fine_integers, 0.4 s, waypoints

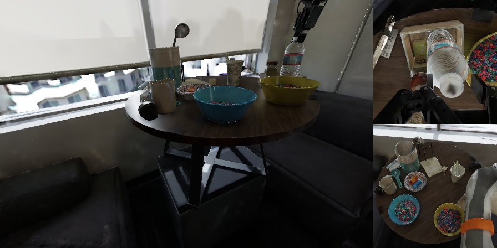R 489 -215 190, 10 10 -99, -64 77 1, 51. Camera 203 501 202, 73 -49 -47, -58 -82 -6
48942,-21542,19009,-10206,28372,856,5091

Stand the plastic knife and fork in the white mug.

49014,-21669,21928,-10147,28361,806,5078
